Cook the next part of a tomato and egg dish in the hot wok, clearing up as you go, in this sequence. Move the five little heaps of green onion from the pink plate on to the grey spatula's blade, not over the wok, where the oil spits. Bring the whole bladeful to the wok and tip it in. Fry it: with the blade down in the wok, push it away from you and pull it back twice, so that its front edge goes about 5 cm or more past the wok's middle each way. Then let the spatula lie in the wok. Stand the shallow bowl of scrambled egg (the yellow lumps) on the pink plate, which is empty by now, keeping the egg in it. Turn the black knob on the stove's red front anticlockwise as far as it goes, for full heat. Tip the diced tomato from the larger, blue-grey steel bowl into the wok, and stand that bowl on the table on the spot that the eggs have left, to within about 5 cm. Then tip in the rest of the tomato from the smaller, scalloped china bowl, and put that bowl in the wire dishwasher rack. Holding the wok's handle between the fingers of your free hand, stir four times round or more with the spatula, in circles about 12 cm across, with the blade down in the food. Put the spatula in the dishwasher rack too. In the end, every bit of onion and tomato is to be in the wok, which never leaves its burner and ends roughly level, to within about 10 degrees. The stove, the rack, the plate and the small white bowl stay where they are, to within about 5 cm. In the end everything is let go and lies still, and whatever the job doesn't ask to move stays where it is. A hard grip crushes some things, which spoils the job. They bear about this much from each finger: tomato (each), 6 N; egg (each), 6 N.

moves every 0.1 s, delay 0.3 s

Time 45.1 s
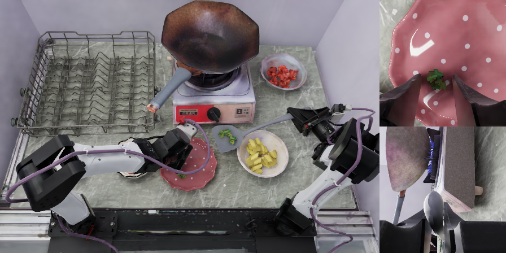C561 R591711385451504587516599504013 L497737349532580550583501445043

hold
L499500501500500500464
L500500501500500500464
L500500501500500500475
L500500500500500500493
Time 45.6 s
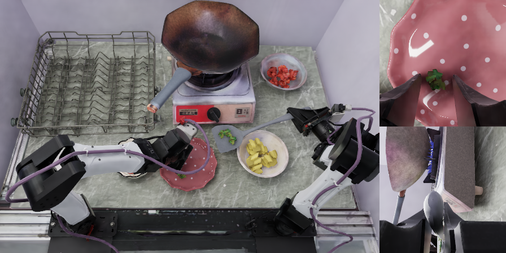C561 R591711385451504587516599504013 L497737349533580550583501444038

L500495500500500500493
L500489500500500500493
L500474501
L500458501
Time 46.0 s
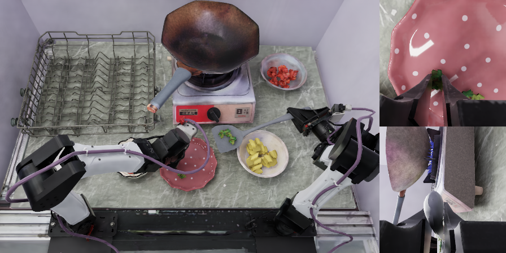C561 R591711385451504587516599504013 L497737349533580550583501444014

L503441503
L506429505
L514438506
L520452506
L528473506498500503490
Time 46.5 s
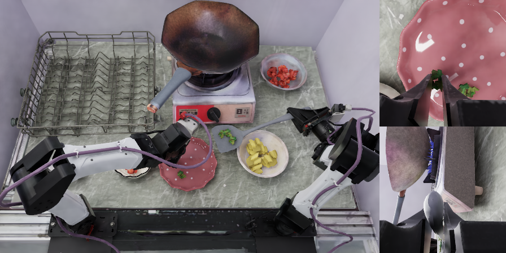C561 R591711385451504587516599504013 L498727350533580550583501444014

L534490506497499504490
L534500504497499504490
L536498506498498503490
L539493510
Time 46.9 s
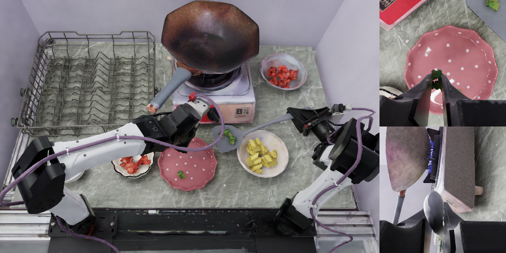C561 R591711385451504587516599504013 L506712355535578551583500444014

L540489512501497499490
L538493511501497499490
L533496508501497500490
L529498507501497500490
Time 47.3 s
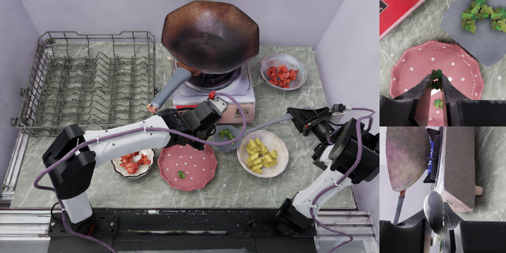C561 R591711385451504587516599504013 L518714358533581548582501442014

L522497504501497500490
L518497503501497500490
L515496503501496500490
L515496503501497500490
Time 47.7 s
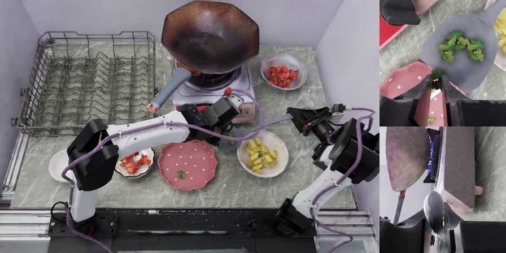C561 R591711385451504587516599504013 L529715361534581548582500442014

L513497502501497500490
L511497501501497500490
L510496500501497500490
L511496500502497499490
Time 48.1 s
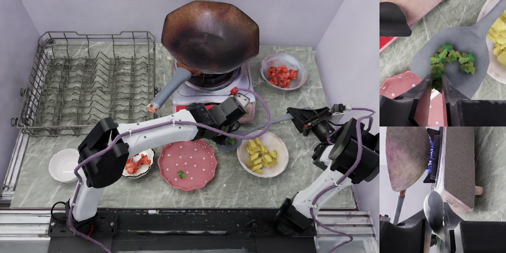C561 R591711385451504587516599504013 L533717363533581548582500443014

L511496500502497499490
L510496500501497499490
L509495500
L507495500
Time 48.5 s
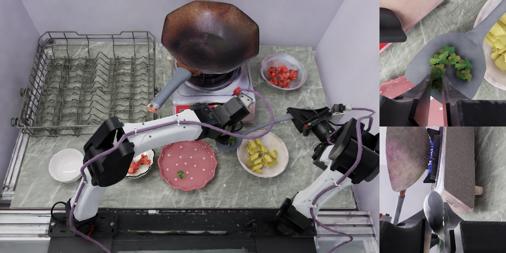C561 R591711385451504587516599504013 L535718363533581548582501443014

L504495498
L504494498
L504494498
L504494498
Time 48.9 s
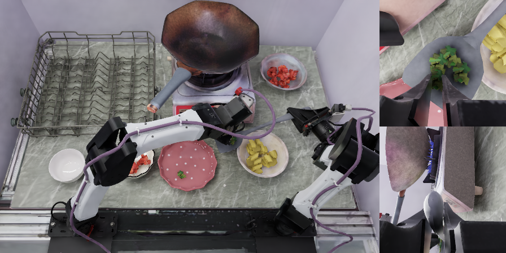C561 R591711385451504587516599505013 L537718364533581549582501443014

L504495499
L502496499
hold
hold
hold
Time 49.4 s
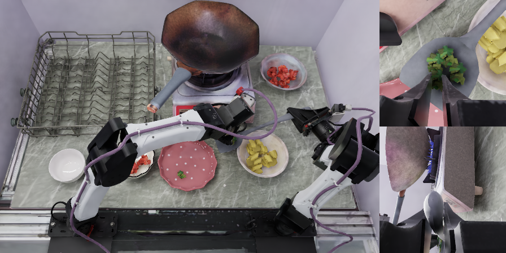C561 R591711385451504587516599505013 L538717363533580549583500444014

hold
hold
hold
L501500501501501500514
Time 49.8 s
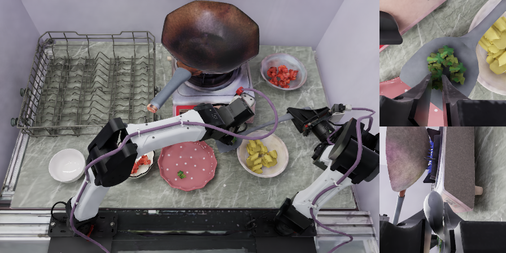C561 R591711385451504587516599504013 L537717363532581550584501445014

L501500501501501500514
L501500501501501500513
hold
L501496501
L501491501
L496483497
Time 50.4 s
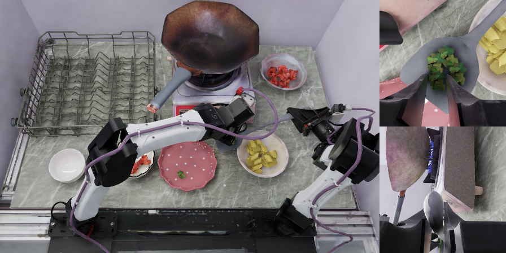C561 R591711385451504587516599504013 L537717363532581550584501445027

L491478494
L477480484500501501516
L467478476500501501516
L469478478500501499511
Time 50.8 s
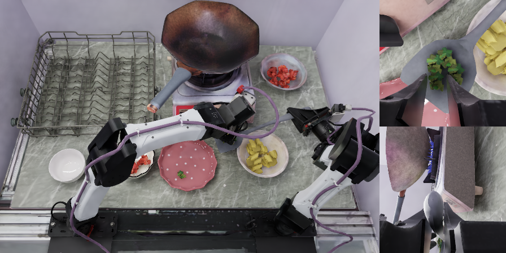C561 R591711385451504587516599504013 L538715363533580550584500445027

L467481476
L465491476
L460502472
L461501471
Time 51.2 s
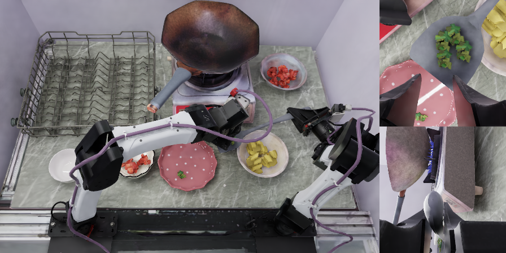C561 R591711385451504587516599504013 L531712358532581549583501444043

L465497472502499497500
L466496474502499496500
L467503475502498496500
L467511477501498496500
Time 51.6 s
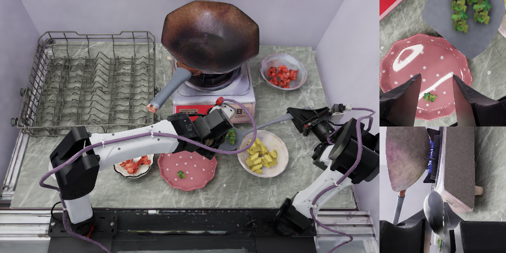C561 R591711385451504587516599504013 L519713350530582548582503443043

L473513482501498497500
L480522486500498497500
L486528490501498496500
L489529491501498496500
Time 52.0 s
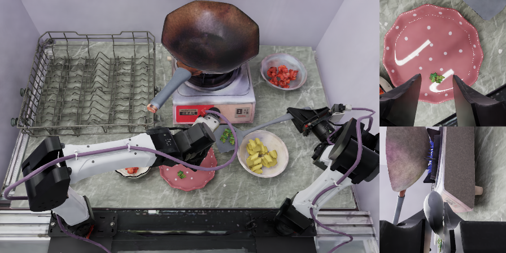C561 R591711385451504587516599504013 L508715342531582549582503443043

L492529493501499497500
L498521497502499495500
L501518500502499494500
L499519499501499496500
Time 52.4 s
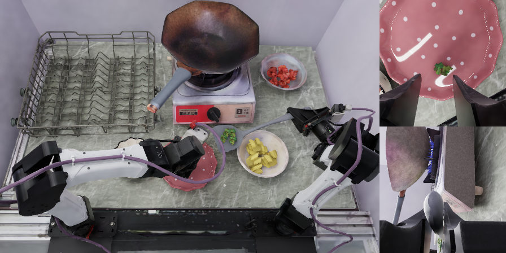C561 R591711385451504587516599504013 L502725338529583548582504444043

L500513499501499497500
L500513500
L500514500
L498517499
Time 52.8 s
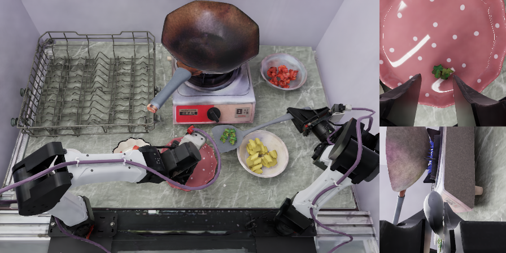C561 R591711385451504587516599504013 L502730338531581549582502444043

L496518498
L496517498
L497516499
L497515499
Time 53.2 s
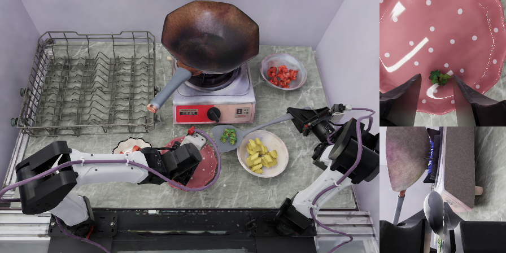C561 R591711385451504587516599504013 L504732338533580550583501444043

L496512499
L495509498
L495507498
L494508498
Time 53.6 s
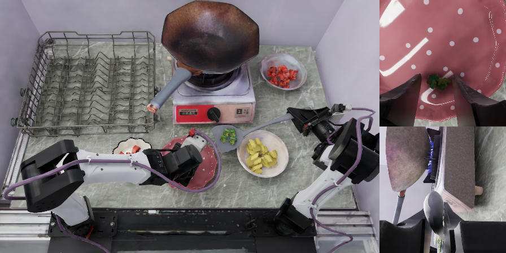C561 R591711385451504587516599504013 L504735338533580550583501444043

L494508498
L494507498
L496504499
L498501500
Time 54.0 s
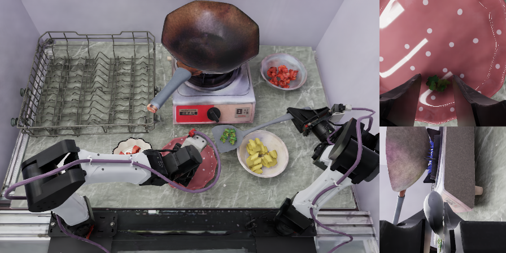C561 R591711385451504587516599504013 L504736338533580550583501444043

L498502500
L498502500500499500464
L498502500500499500464
L497502500500500501475
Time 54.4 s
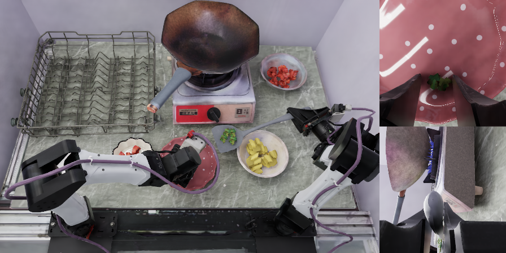C561 R591711385451504587516599504013 L503737338533580550583501444043

L497502499499500501484
L497496499499500501484
L497491499499500502484
L498476499
